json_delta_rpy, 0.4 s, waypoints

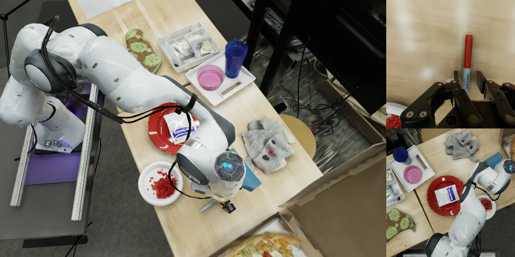R 594 -348 19, 0 1 -100, 49 -87 -1, 35. Camera 504 -529 915, 3 45 -89, 100 -7 -1

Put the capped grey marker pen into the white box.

{"arm": {"position": {"x": -0.8, "y": -1.2, "z": -3.1}, "rotation": {"roll": 0.0, "pitch": -0.1, "yaw": 1.0}, "grip": 0.00}}
